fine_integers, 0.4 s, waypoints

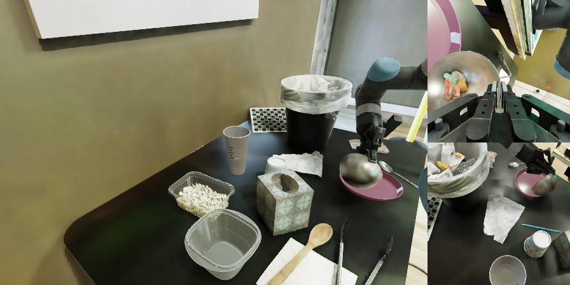R 321 -184 142, -38 80 -46, -39 32 87, 6. Camera 207 598 553, 63 -62 -47, -71 -70 -4
32143,-18350,14247,8343,-24549,-15657,557

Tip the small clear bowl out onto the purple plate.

31729,-21730,13427,9040,-22281,-20481,0
